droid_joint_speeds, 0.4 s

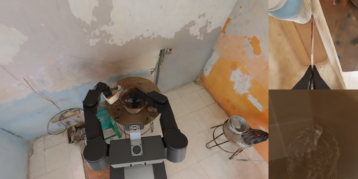R joints -65 4 99 -35 -33 45 24, 544 -18 36, 13 23 -96, 98 13 17, 89. L joints 73 -14 -100 22 52 -55 -30, 614 197 113, 13 -15 -98, -96 -27 -9, 2. Camera -164 7 1325, 56 -3 -83, -10 -99 -3

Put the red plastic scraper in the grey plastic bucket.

[-0.08, 0.15, -0.08, -0.31, -0.15, 0.00, 0.26, 0.10, 0.09, -0.12, 0.05, 0.22, 0.14, 0.03, -0.22, 1.00]
